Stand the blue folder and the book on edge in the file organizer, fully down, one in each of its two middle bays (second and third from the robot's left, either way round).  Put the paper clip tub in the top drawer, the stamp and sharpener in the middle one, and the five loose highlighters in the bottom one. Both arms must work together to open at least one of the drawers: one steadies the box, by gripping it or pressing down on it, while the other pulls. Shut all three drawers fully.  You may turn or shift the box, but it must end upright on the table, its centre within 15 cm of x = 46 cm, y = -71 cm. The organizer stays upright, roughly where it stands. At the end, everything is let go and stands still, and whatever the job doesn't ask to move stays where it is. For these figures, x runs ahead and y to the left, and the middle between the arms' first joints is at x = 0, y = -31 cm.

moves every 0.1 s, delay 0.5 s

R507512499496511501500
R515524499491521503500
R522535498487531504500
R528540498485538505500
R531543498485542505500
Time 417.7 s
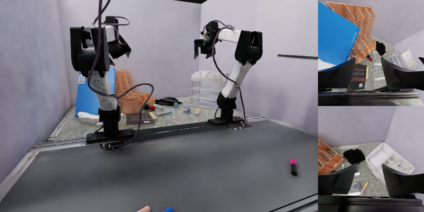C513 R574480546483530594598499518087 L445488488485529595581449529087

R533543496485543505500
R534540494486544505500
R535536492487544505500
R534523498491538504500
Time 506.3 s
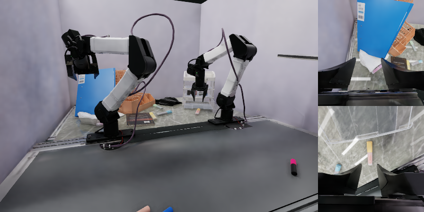C513 R567552510513593535594500465053 L405511461470537588594494535086

L502496502
hold
L497502500
L497502500
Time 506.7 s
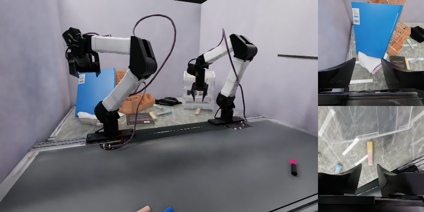C513 R567552510512593535594501465053 L408507462474533591596498528086

L497501500
L498501499
L498500499
hold
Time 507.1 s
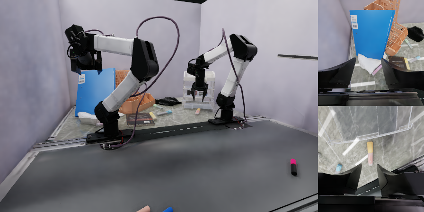C513 R567552510512593536593501465053 L410504462476530592597501525086

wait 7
R500515500
R500530501499500499500
R500541500
R499542503
R496535506
R495527509503500502500
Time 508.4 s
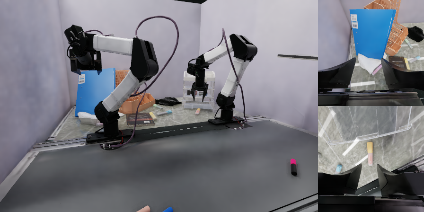C513 R567552510512592536593501464053 L410504462475530592597500526086

R495521509503500502500
R495517508502500502500
R497511506
R498507504
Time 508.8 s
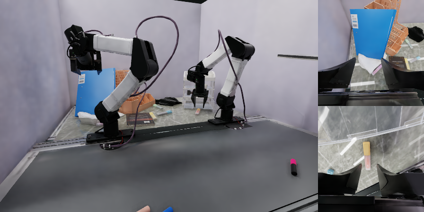C513 R569563508515593533593498464053 L410504462475530592597500526086

R499503502
R500503501
R501503500
R501503499
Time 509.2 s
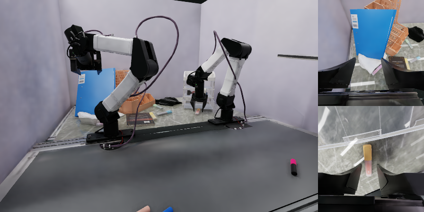C513 R568570510514593534593499464053 L410504462475530592597500526086

R501503499
R501502498
hold
hold
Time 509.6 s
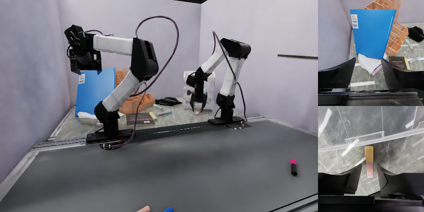C513 R567570511513592536593501464053 L410504462475530592597500526086

hold
hold
R500500499500499500460
R500500500500499500460
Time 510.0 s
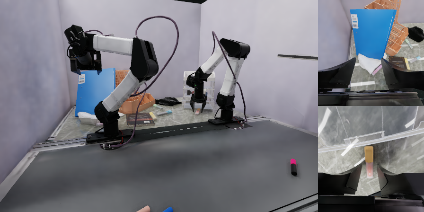C513 R567571511513593535593500464053 L410504462475530592597500526086

R500500500500499500460
R499500500500499500479
R499500500500499500479
R499500500500499500479
hold
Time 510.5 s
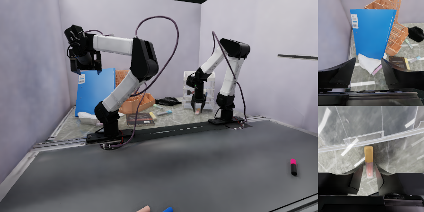C513 R567571510513593535593500464032 L410504462475530592597500526086

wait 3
R501488499
R502476497
R503457495
R501438496502498501490
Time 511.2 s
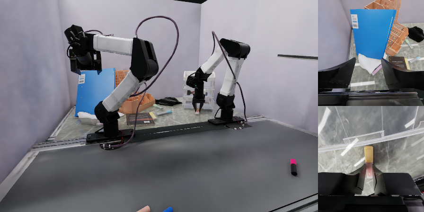C513 R567571510513593535594500465022 L410504462475530592597500526086

R501441500503490499490
R504454499502482495490
R507474498501472490490
R506483501502465488490
R502483507505461489490
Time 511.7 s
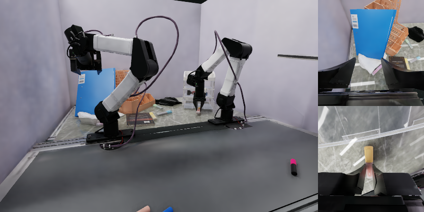C513 R568566509514593535594499465022 L410504462475530592597500526086

R499482512507459490490
R497483517508457491490
R497484520508456491490
R498485524508456491490
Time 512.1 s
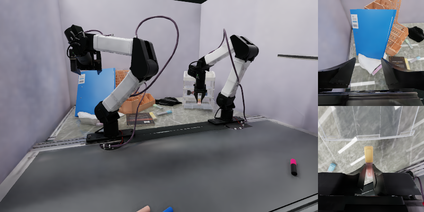C513 R569554510511591539598497480022 L410504462475530592597500526086

R500486527508456491490
R500486532509456491490
R500486535509456492490
R499485540509455492490
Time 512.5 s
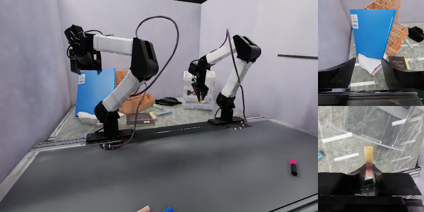C513 R570551512504589544598487517022 L410504462475530592597500526086

R498485544509454492490
R496483548509454492490
R494479551511453493490
R493481549511457495490
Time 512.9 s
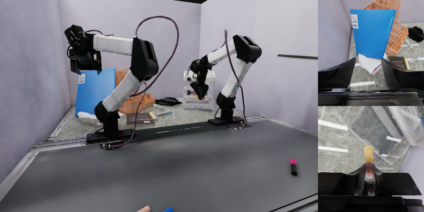C513 R571549519495588548582477552022 L410504462475530592597500526086

R492486544511461496490
R491499535509472499490
R490508528508481501490
R491519525507489503490
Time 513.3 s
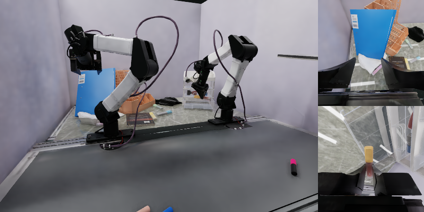C513 R575549528486588545554469578022 L410504462475530592597500526086

R493531523505493504490
R495536520504496504490
R495532520504498504490
R494519520506498504490
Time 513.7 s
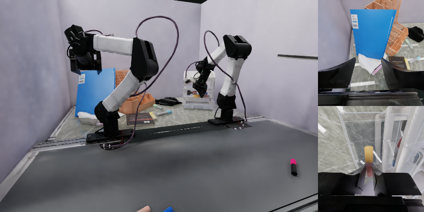C513 R575550538477588542525463590022 L410504462475530592597500526086

R493510519507498505490
R494503516506499505490
R494499511505499504490
R494497508503499504490
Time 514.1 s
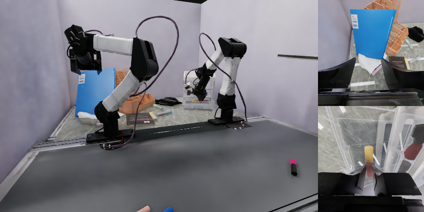C513 R575561541475588540519463591022 L410504462475530592597500526086

R495497506502499504490
R495498505502499504490
R495498504502499504490
R496498504501499503490
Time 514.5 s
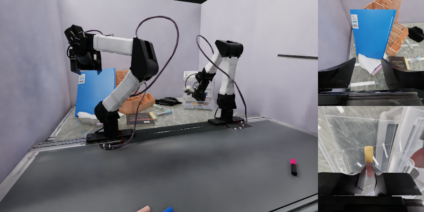C513 R575566544474587543518461590022 L410504462475530592597500526086

R497499502
hold
hold
R500498501
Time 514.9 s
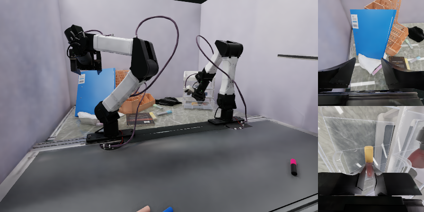C513 R575566546473586544519460590023 L410504462475530592597500526086

R500498501
R500498501
R500498501
R500498501
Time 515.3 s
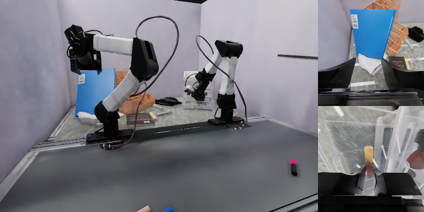C513 R574566546471585544519460590023 L410504462475530592597500526086

R500498501
R500498501
R500498501
R500498501
R500498501
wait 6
R501500500501500500514
R501499501501500500512
R501499501501500500512
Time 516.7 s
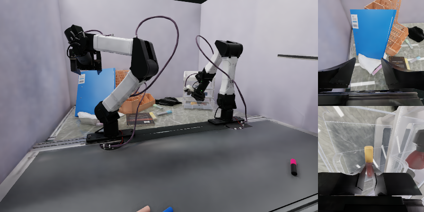C513 R574566546471585544519460590023 L410504462475530592597500526086

R500500500
R500486496
R499471493
R494452485500499500500
R490437480499498500500
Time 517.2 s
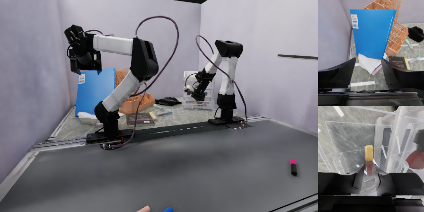C513 R574566546471585544519460590034 L410504462475530592597500526086

R471451467494491498500
R455473454487485497500
R443498443481480495507
R441508440478478493507
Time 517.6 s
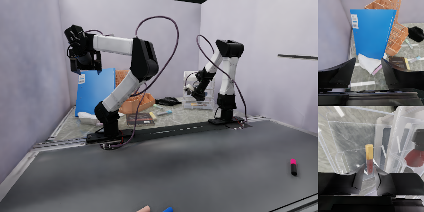C513 R574562545471585545519459589034 L410504462475530592597500526086

R442507443479478493508
R441506446480479493500
R441505446481479494506
R440504445480478494500
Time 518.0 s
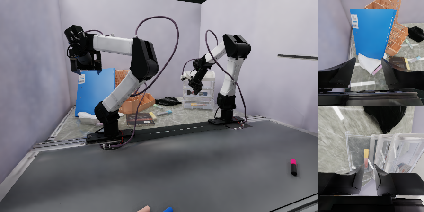C513 R562544540465583543507457590035 L410504462475530592597500526086

R439504445480477494506
R439503445480477494500
R443506446480478493505
R448508447481478493500
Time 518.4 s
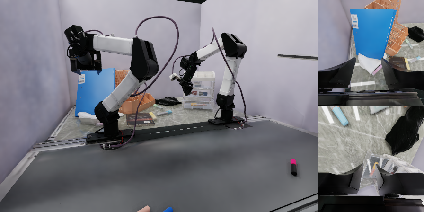C513 R542543526461590520480470593043 L410504462475530592597500526086

R467524459484484494500
R484539469487490494500
R500535479490495495500
R503526487493497496500
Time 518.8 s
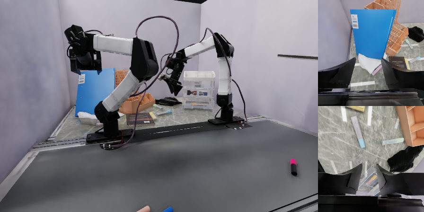C513 R519542512463593499455483587049 L410504462475530592597500526086

R503517490495498498500
R503512491495498499500
R504512491495498498500
R505512490495498498500
